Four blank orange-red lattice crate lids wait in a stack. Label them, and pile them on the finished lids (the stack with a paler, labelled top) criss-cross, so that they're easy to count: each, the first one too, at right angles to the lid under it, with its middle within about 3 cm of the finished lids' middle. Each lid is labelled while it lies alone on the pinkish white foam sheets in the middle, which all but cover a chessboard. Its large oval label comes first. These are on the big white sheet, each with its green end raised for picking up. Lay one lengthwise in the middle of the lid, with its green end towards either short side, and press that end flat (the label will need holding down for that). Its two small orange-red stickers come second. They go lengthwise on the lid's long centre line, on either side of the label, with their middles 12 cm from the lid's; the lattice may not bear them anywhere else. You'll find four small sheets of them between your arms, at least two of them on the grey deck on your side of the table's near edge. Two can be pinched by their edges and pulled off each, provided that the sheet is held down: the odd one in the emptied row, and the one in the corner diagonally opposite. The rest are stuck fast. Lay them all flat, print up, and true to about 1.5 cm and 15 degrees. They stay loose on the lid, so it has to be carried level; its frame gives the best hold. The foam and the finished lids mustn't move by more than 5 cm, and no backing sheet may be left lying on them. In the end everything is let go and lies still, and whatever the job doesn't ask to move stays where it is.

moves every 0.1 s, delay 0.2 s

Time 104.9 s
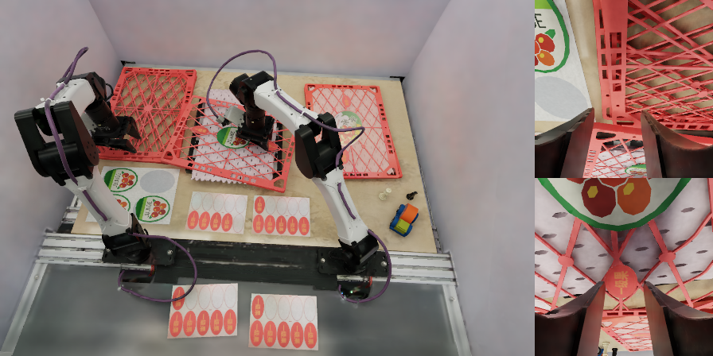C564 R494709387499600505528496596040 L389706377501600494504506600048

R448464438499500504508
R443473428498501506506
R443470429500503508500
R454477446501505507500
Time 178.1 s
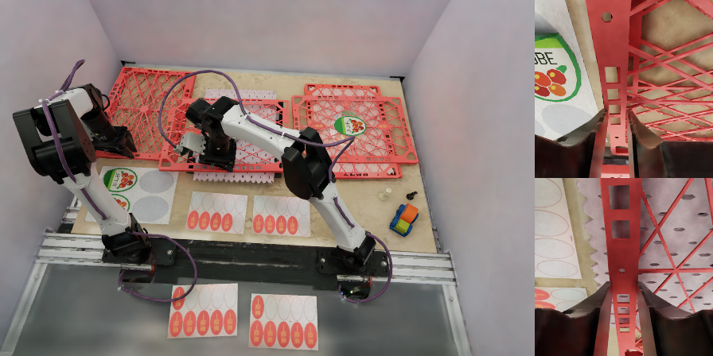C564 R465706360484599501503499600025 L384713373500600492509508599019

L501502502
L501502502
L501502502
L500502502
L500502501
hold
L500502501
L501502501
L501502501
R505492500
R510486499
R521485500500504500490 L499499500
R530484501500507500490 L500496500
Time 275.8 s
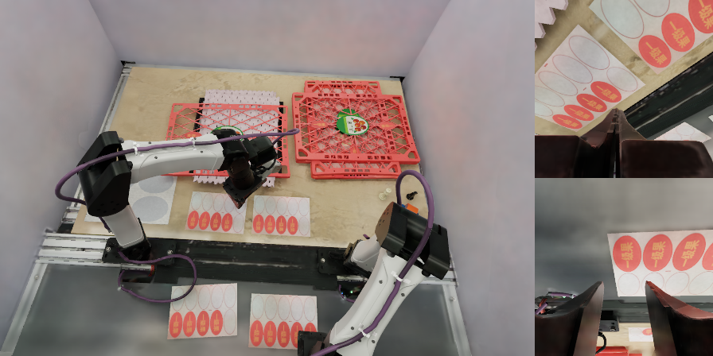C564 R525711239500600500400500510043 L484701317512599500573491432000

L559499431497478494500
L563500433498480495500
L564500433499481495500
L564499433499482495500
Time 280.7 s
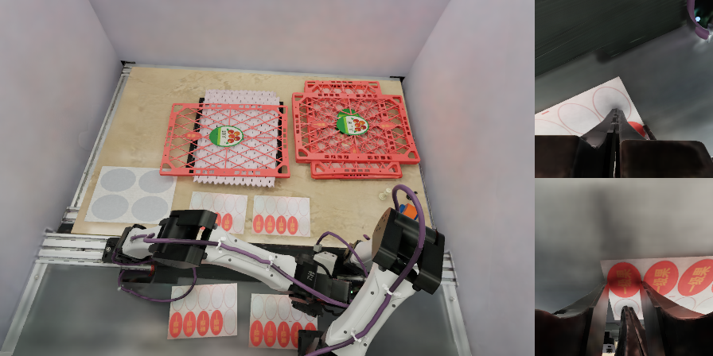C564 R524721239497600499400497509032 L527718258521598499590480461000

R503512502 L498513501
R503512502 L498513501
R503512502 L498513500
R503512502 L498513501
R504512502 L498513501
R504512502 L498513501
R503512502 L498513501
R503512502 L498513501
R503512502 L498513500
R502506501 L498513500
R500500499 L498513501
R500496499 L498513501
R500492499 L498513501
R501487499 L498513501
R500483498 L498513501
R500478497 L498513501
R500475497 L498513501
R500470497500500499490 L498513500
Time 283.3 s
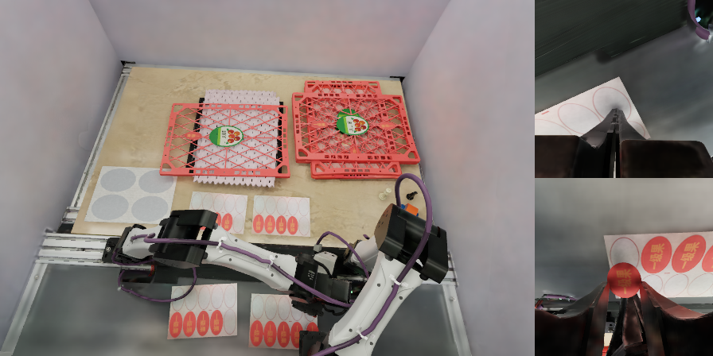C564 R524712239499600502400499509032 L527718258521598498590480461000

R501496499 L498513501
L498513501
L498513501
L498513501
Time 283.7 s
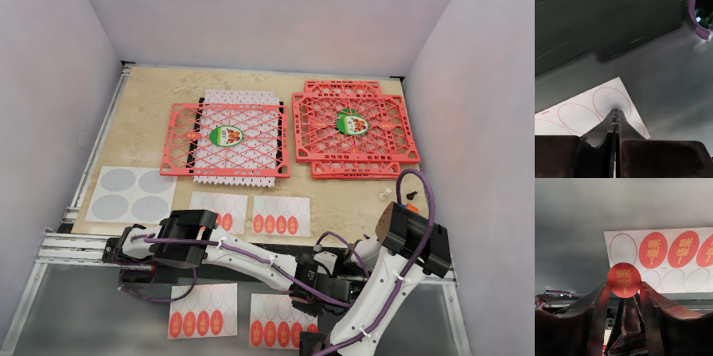C564 R524709239499600500400498509032 L527718258521598498590480461000

L498513501
L498513500
L498503501
L498493501
L492471507502500502500
L487450513502500502500
R499499508500503500490 L468447534504498503540
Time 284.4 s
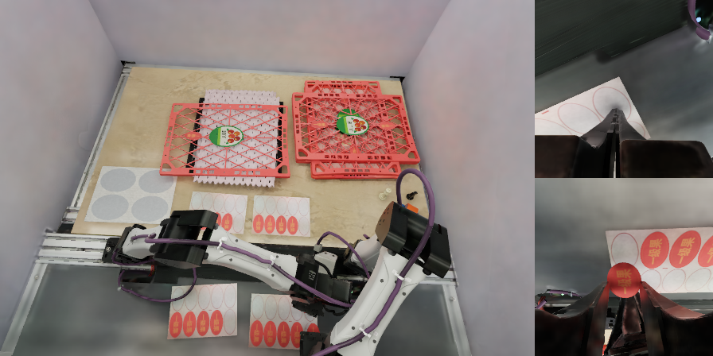C564 R524709239499600500400499509032 L526718259518598499591483461000

R498497518500505500490 L455442551504496501540
R496495543501512500490 L442444565505495500536
R497495567502517500490 L437451570506495500506
R497496588504522499490 L437461568506496501500
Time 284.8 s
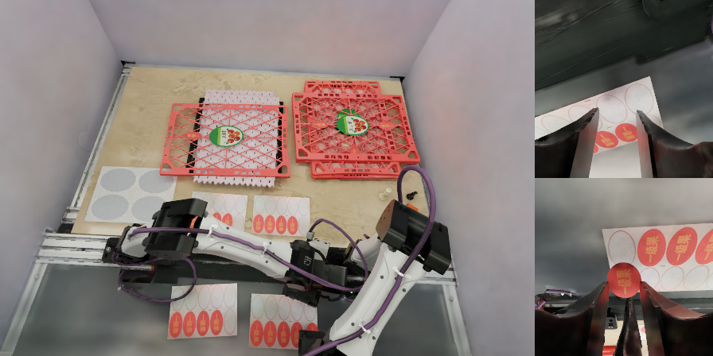C564 R522707244497600497401497517032 L513708275513599503594489467042

R498495596506523498490 L435469564506497502500
R497496599506523498490 L432471562506498503500
R498497600507521497490 L430470560507498503500
R498498600507519496490 L428469558507499503500
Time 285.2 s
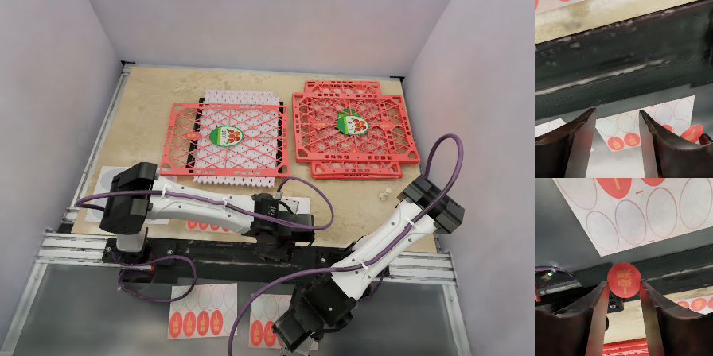C564 R518704273493600497413495548032 L495702297510599509597493475044

R497498598507516495490 L425471555507499503500
R495499595506515495490 L421473551507500504500
R489497593505513496490 L418475548507500505500
R481495592504513499490 L416476543507501506500
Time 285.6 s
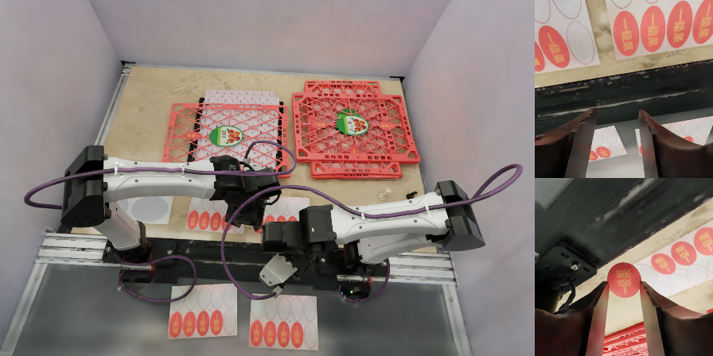C564 R518703301495600502430495571032 L478695315508599514598495482044

R476496593504514500490 L414477541507501506500
R471498593504516502490 L412478536507501506500
R468500593504518502490 L411478533506502506500
R464502592504520502490 L412478529506503507500
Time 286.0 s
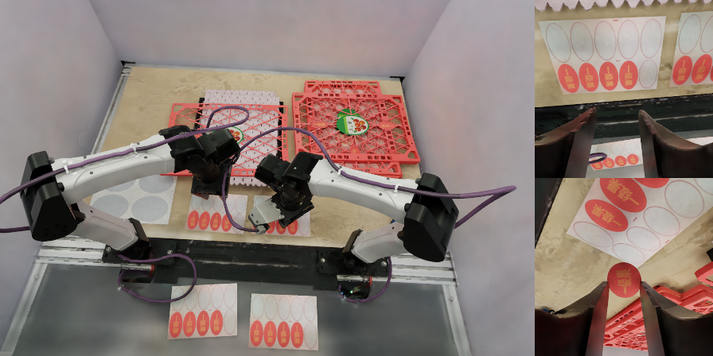C564 R513700335497600505451494587032 L451688335503598522600499493044

R462504590504522502490 L414479527505504506500
R461505587503523502490 L417480525505505506500
R462506584502526502490 L420478526505506504500
R466507580500528502490 L440486523506508502500
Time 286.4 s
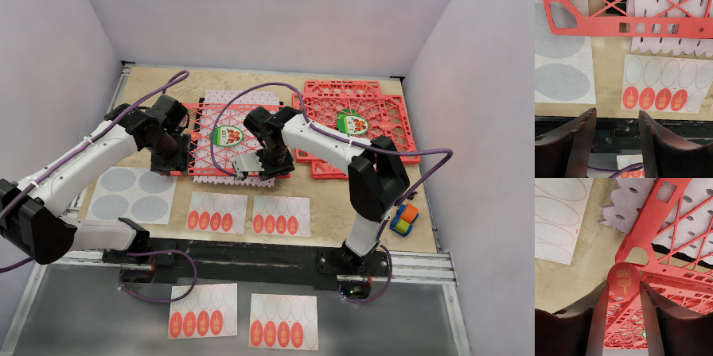C564 R499700366493599511471488595032 L422684347494597525600506503044

R470509575498529501490 L458494520507510501500
R483521550495523498490 L483504513505512500500
R494533527492518495490 L497508509505511498500
R506536500490511492490 L504506504504508498500
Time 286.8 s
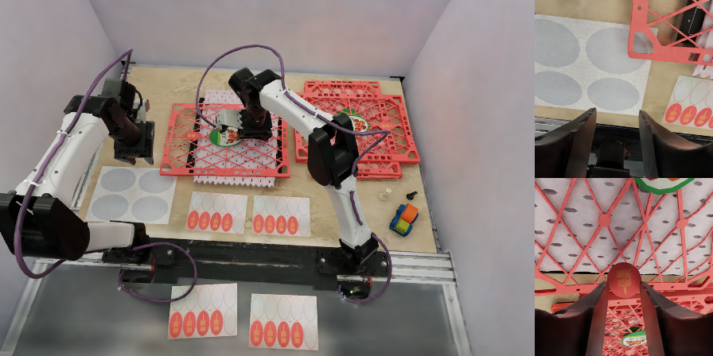C564 R488700394488598518493481598032 L407684353491596528600509503044

R509529492491507493490 L505501503504506498500
R507518491495504495490 L505496503504504498500
R505510494497503497490 L505495503504504498500
R505510495498503497490 L506495501503503497500
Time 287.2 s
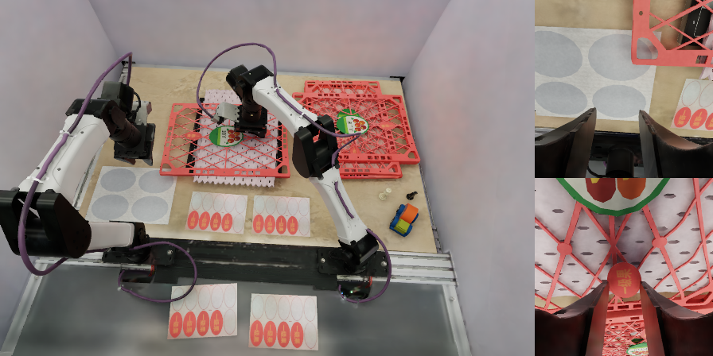C564 R489707395494599511500489599032 L407686354492595529600509498044

R504509496498503497490 L506495501503503497500
R504509496498503497490 L505495501503502498500
R504508496498502498490 L504496501503502498500
R504508497498502498490 L502496500
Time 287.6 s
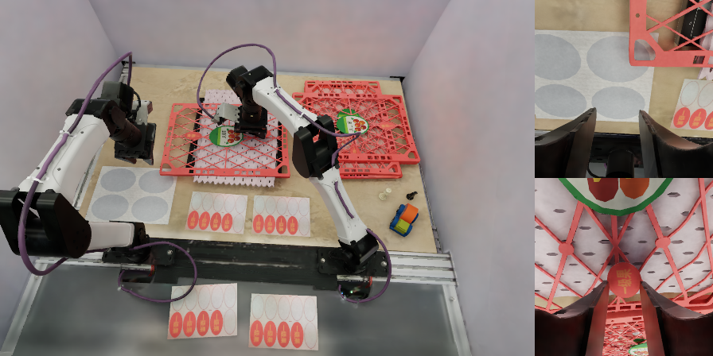C564 R490708394494599510501490599032 L408686354494595530600507497044

R503507497498501498490 L501498500
R501503500
R501502501
R501502501
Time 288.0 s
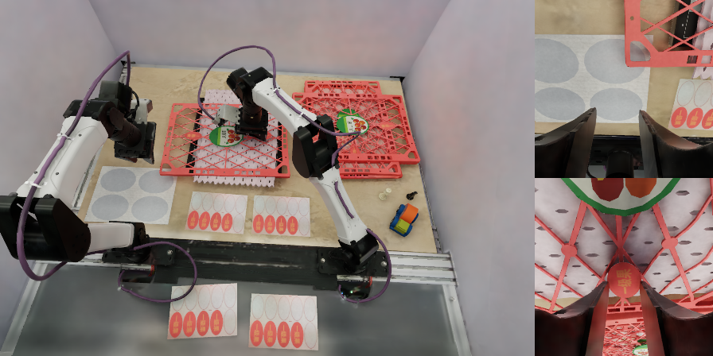C564 R490709393496599509502491600032 L409685354496595532600506496044

R501502501
hold
hold
R499497502
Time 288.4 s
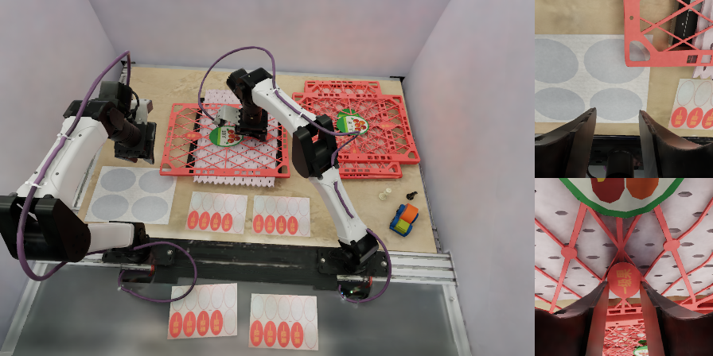C564 R490710393496600508502492600032 L409685354496595532600506495044

R499497502
hold
hold
hold
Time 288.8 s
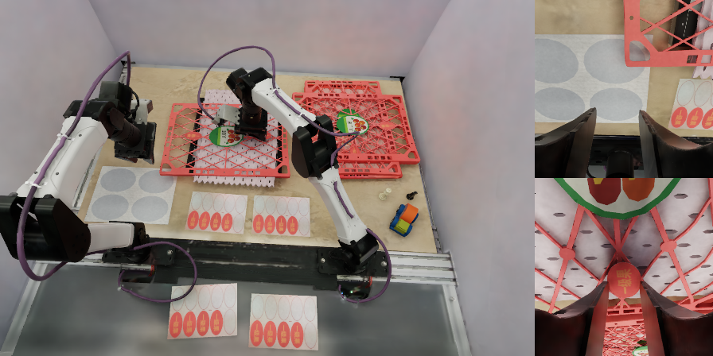C564 R490710394495599509502491600032 L409685354496595532600506495044

hold
R501504498500501499490
R502507497
R503507496499501499514
R503506496499501499508
R500500499501501501506
R500500496
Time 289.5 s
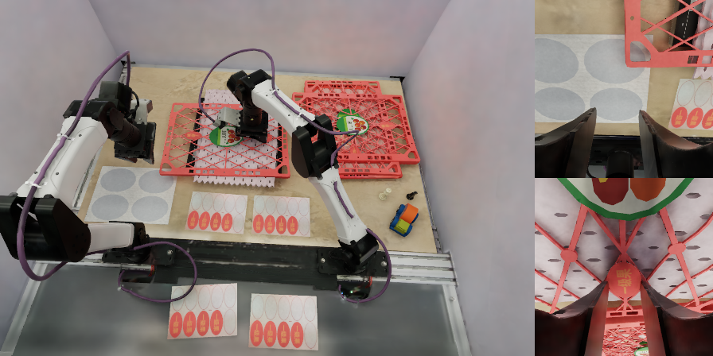C564 R491711393497600509503491600041 L408685354496595532600506496044

R500492496
R500483496501501501500
R491469483500501503500
R481456472500500505500
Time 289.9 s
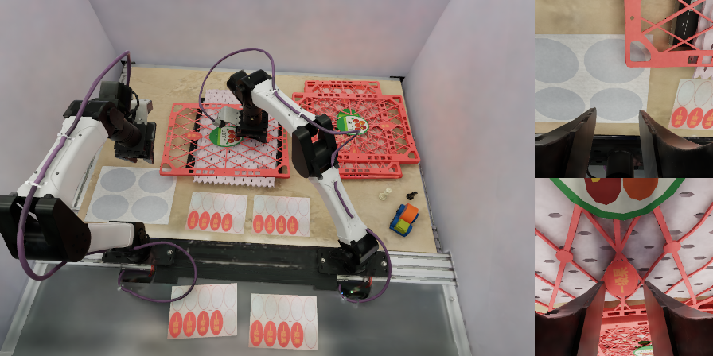C564 R491711393498600509503491600040 L408685354496595532600506496044

R464451451498500507508
R449449435497499510508
R442452423496499512506
R441458420495500513500
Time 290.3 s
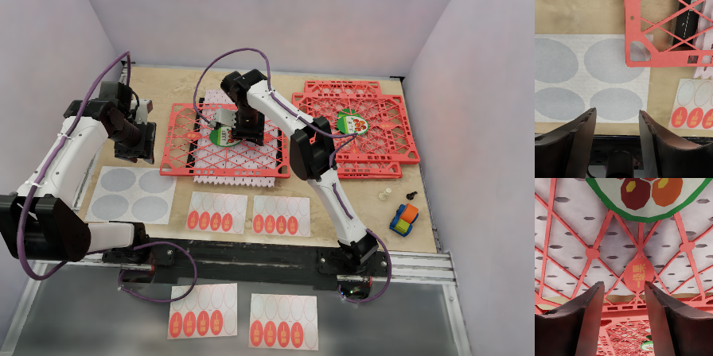C564 R484705384497600507502494600047 L408685354496595532600506496044

R455476434495502512500
R469494448495503509500
R484505470496504506500
R488506490499504507500
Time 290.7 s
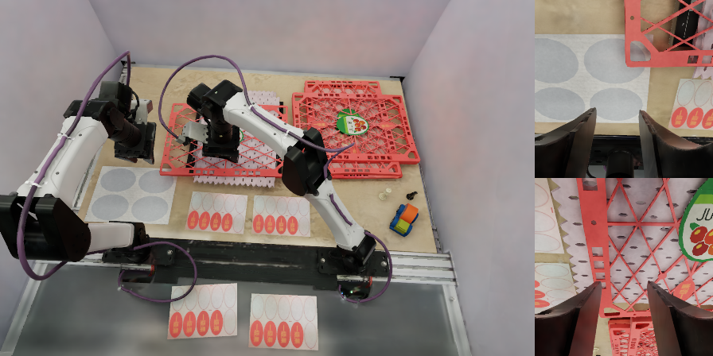C564 R467700360490600501499499600047 L408685354496595532600506496044

R489498500501503508500
R490491501501502508500
R490486501502501508500
R492485500501501508500
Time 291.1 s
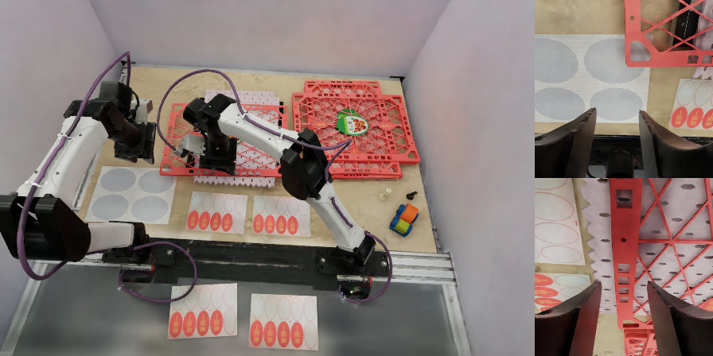C564 R467704359490600500501500600047 L408685354496595532600506496044

R493485500501501507500
R494485499501501507500
R495486499501501506500
R496490499501500504500
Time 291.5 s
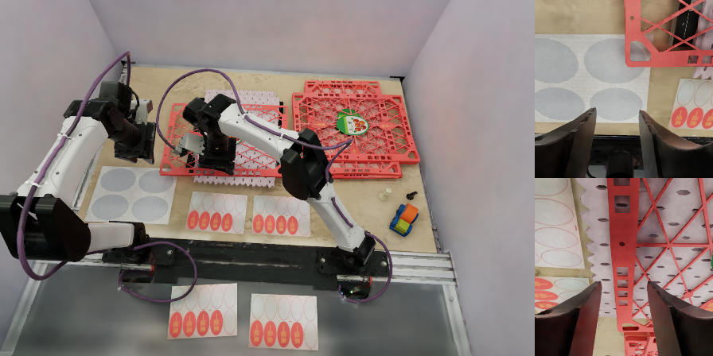C564 R465702359486599501502499600047 L408685354496595532600506496044

R498497500
R499503500
R500505500
R501505500
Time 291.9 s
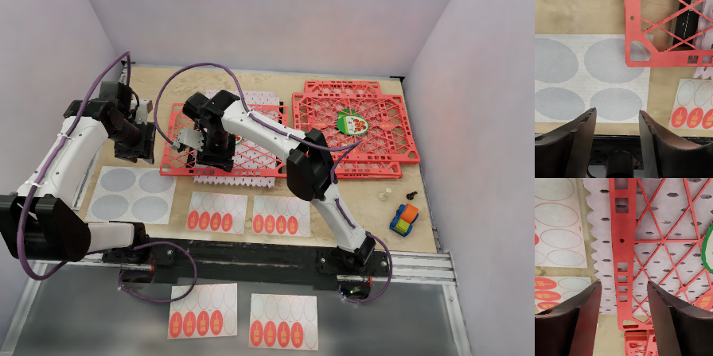C564 R464699359483598502502498600047 L408685354496595532600506496044

R501505500
R501505500
R501505500
R501504500
R500504500
R501504500
R496516502500501500500
R492528504501501502500
R493534503500502501500
R495532502
R495524502500502501500
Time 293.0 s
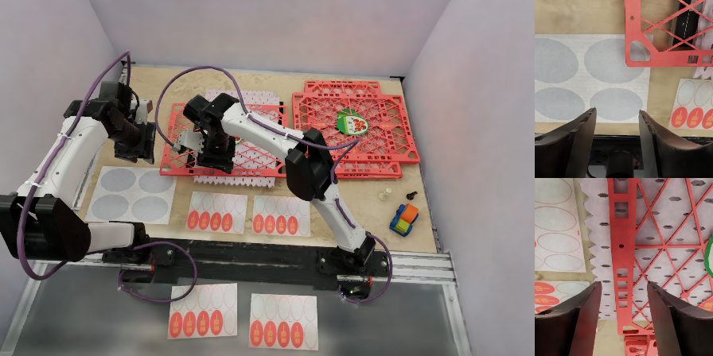C564 R465705359484599502502499600047 L408685354496595532600506496044

R498519500500501500500
R498511500
R498508500
R499505500
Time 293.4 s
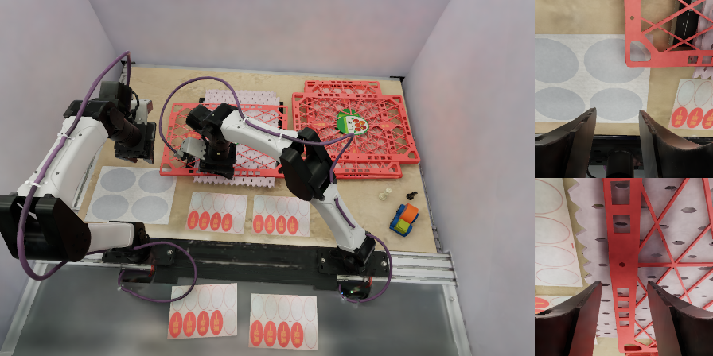C564 R464711359484599502503499600047 L408685354496595532600506496044

R499504500
R500504500
R500504500
R500504500
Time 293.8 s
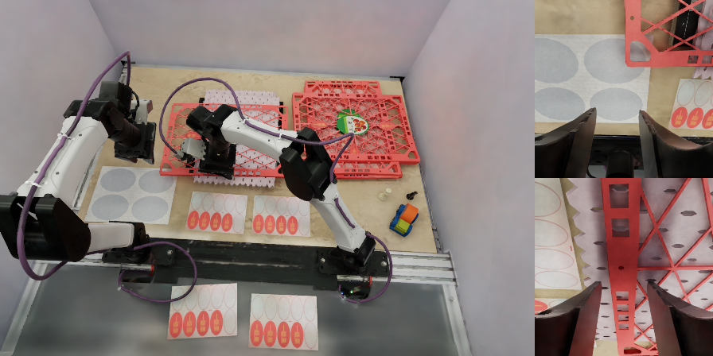C564 R464711359483599502503499600047 L408685354496595532600506496044

R500504499
hold
hold
hold
hold
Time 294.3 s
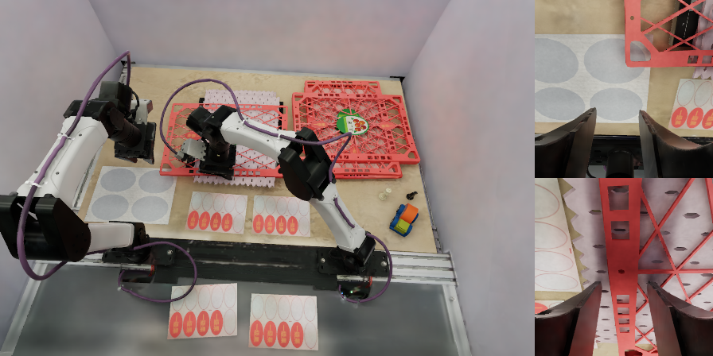C564 R464712359484599502504499600047 L408685354496595532600506496044

R501499501500500500461
R501499500500500500461
R500499500500500500474
R500499500500500500485
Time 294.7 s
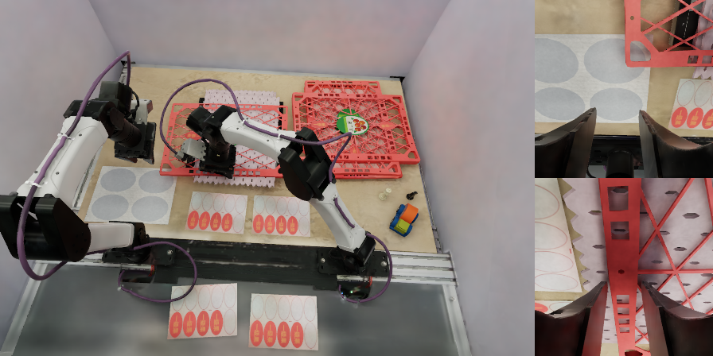C564 R464712359484599501504499600025 L408685354496595532600506496044

R500499500500500500485
R500499500500500500485
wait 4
R500494500
R500489500
R500482500
R500476500
R499478501
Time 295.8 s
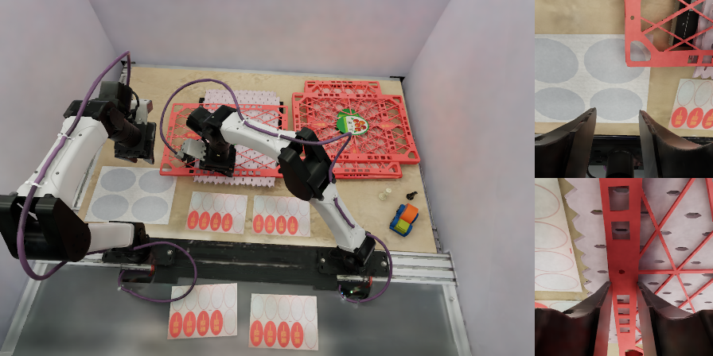C564 R464711359485599501504500600025 L408685354496595532600506496044

R499485502
R500491501
R499492501
R497492502
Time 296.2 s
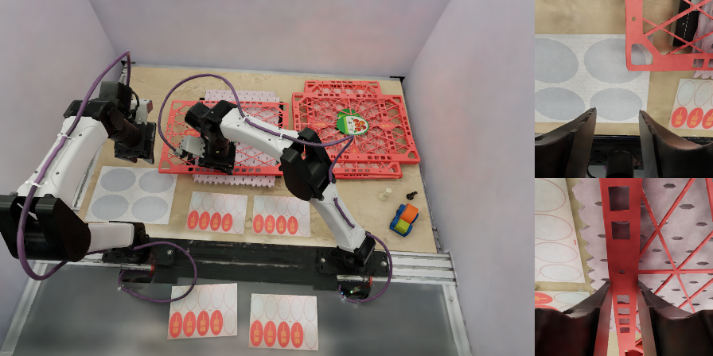C564 R465708358485599500504500600025 L408685354496595532600506496044

R496492502
R496493502
R498497501
hold
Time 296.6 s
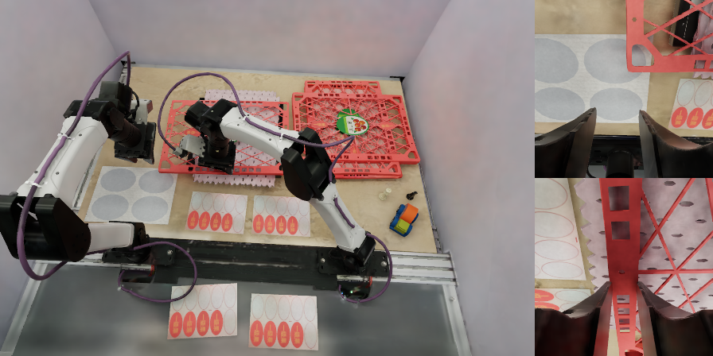C564 R464706359484599501504499600025 L408685354496595532600506496044

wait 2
R504493500
R508486500
R519485501500503500490
R527483502501506501490
R532484506502512502490
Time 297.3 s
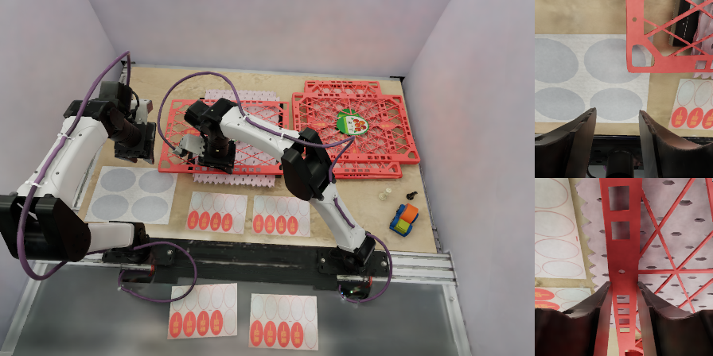C564 R466706358486599500505501600025 L408685354496595532600506496044

R530483510503518503490
R523484516504522505490
R521488518505524504490
R523491520504525503490
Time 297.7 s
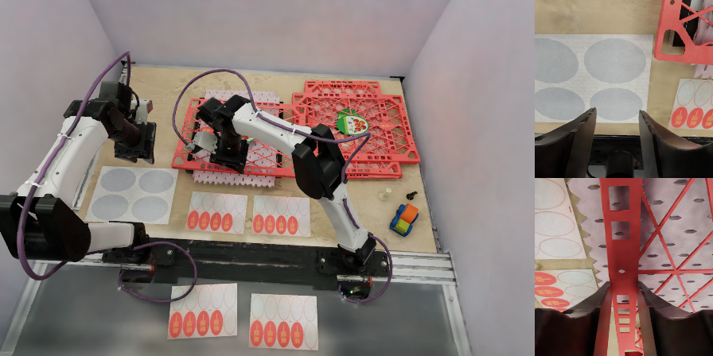C564 R476704360487599500518502598025 L408685354496595532600506496044

R524491521504526502490
R525490523505526502490
R526489525506526502490
R528489526506526501490
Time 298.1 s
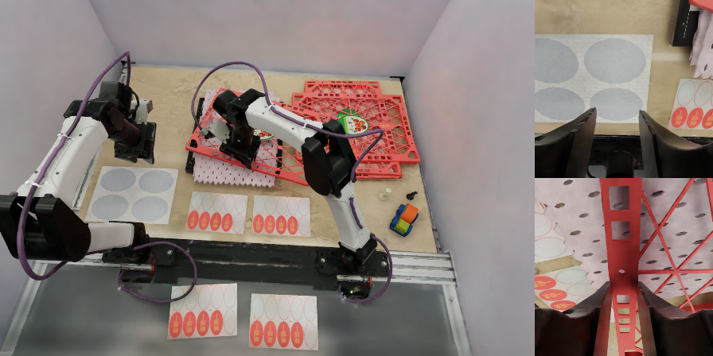C564 R483705365487599502541504591025 L408685354496595532600506496044

R529489528506526501490
R531490530506526500490
R532491531505526500490
R534491532505526499490
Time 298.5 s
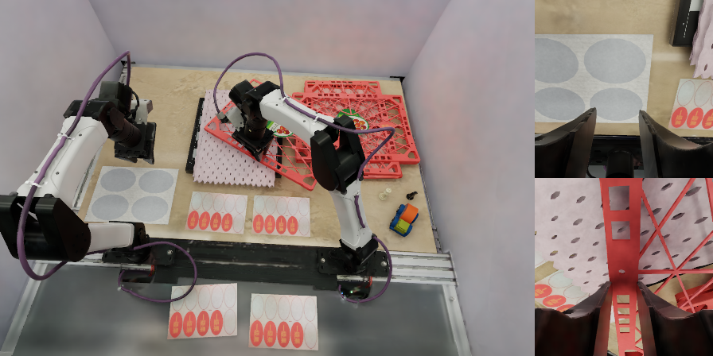C564 R492704372488599506563503578025 L408685354496595532600506496044

R534491533505526499490
R534491536506526499490
R535491538505526499490
R537494539504526498490
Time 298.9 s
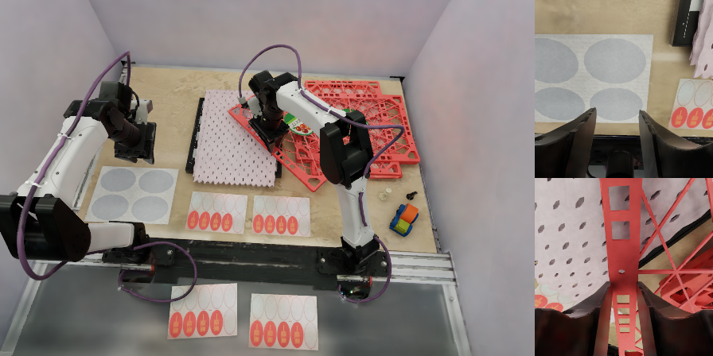C564 R503703381490599510581503559025 L408685354496595532600506496044

R539498538503526497490
R543503536501526496490
R545505534499525496490
R547503535499525496490
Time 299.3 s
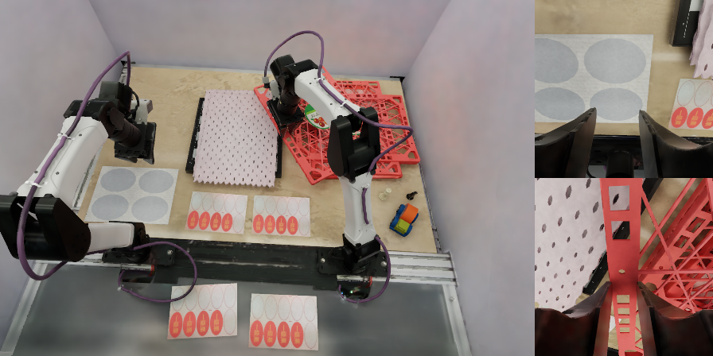C564 R515701393491598516593503536025 L408685354496595532600506496044

R548502536500525496490
R547505533499524495490
R545509529499522495490
R532517517498516495490
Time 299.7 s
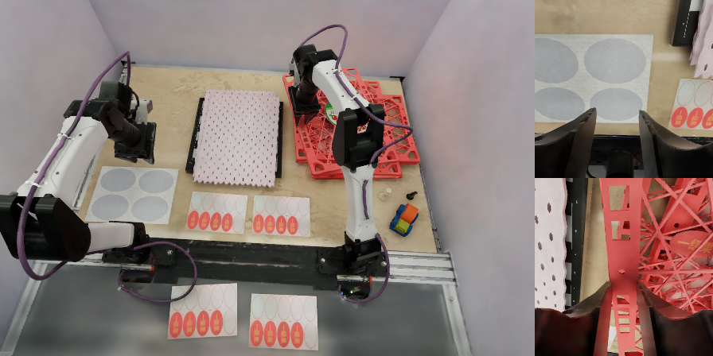C564 R531701407495598518600503509025 L408685354496595532600506496044

R520523505497509495490
R510522498498505496490
R504521497499502496490
R503520499500501496490
